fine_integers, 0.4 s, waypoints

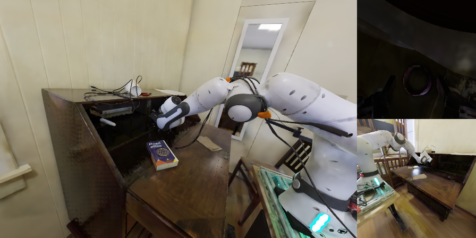R 862 -263 45, 64 -40 -66, -77 -31 -56, 65. Camera 391 488 385, 32 -89 -32, -91 -38 17
86174,-26350,4485,-21171,17709,-12453,6543

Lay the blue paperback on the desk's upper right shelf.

86237,-26179,4552,-21180,17570,-12466,6494
